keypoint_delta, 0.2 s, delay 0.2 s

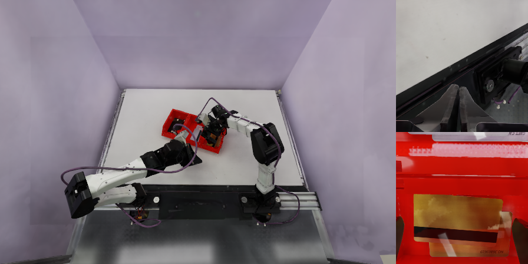R 80 917 526, -48 87 15, 33 2 94, 88. L 7 793 322, 72 55 42, 65 -74 -15, 0. Camera 969, 0 86 52, 100 0 0

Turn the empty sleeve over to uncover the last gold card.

R500457501498500498501498507 L500500500
